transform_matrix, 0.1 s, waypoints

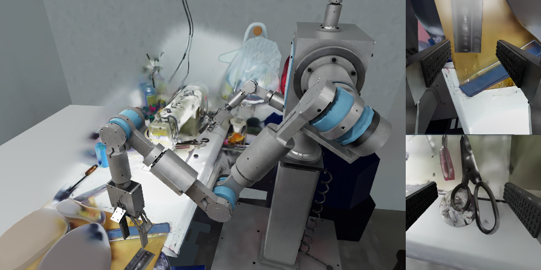R 473 -222 40, 64 19 -74, 16 -98 -12, 83. L 458 456 91, 0 -1 -100, 98 -18 0, 58. Camera 123 890 754, 24 -82 -52, -96 -28 -1
right matrix: 0.749 0.161 0.642 0.473 0.045 -0.980 0.193 -0.222 0.661 -0.116 -0.742 0.040; gripper: 0.083
left matrix: 0.177 0.984 0.000 0.458 0.984 -0.177 -0.009 0.456 -0.009 0.002 -1.000 0.091; gripper: 0.058

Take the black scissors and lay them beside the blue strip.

right matrix: 0.741 0.177 0.648 0.476 0.052 -0.977 0.206 -0.225 0.669 -0.119 -0.733 0.024
left matrix: 0.176 0.984 0.004 0.456 0.984 -0.176 -0.003 0.460 -0.003 0.004 -1.000 0.089
